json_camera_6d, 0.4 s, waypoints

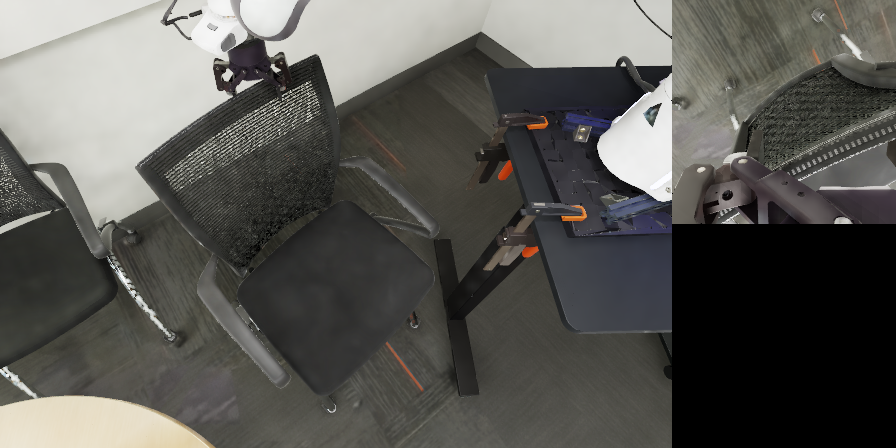R -168 -270 828, 2 50 87, 99 -12 5, 88. Camera 755, 0 -48 -87
{"arm": {"position": [-0.168, -0.270, 0.828], "rotation": [-0.126, -0.859, 0.496, 0.992, -0.117, 0.049], "gripper": 0.088}}

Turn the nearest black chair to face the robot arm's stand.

{"arm": {"position": [-0.169, -0.267, 0.826], "rotation": [-0.137, -0.858, 0.495, 0.990, -0.127, 0.054], "gripper": 0.088}}
